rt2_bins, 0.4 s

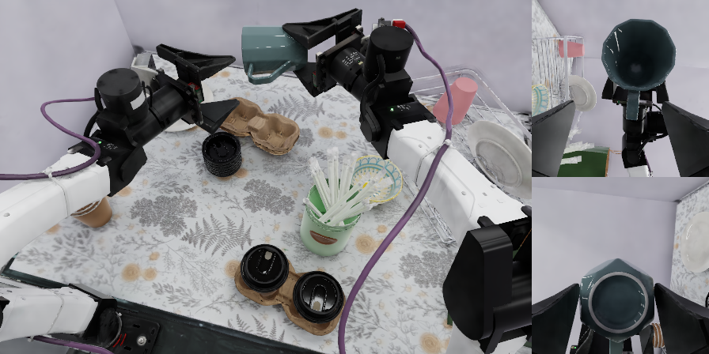R 497 54 326, 70 71 -6, 6 -15 -99, 75. L 409 154 300, 90 -44 -6, 8 2 100, 91. Camera -31 -23 750, 51 13 -85, 24 -97 0

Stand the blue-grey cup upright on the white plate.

0 123 137 128 140 132 131 161 133 126 131 129 125 121 1
